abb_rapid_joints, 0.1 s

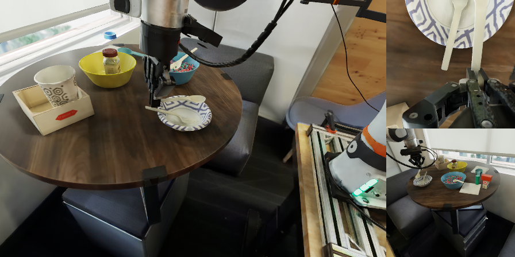R joints 19 7 -4 -122 5 135 -37, 561 159 104, 7 8 -99, -74 67 0, 9. Camera 371 508 379, 19 -72 -67, -94 -34 10
MoveAbsJ [19.0,7.3,-4.3,-122.2,5.0,134.7,-37.2], vmax, fine, tool0;
g_MoveTo 8.7;

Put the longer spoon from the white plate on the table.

MoveAbsJ [19.5,8.5,-4.9,-120.9,4.4,134.1,-36.5], vmax, fine, tool0;
g_MoveTo 0.0;
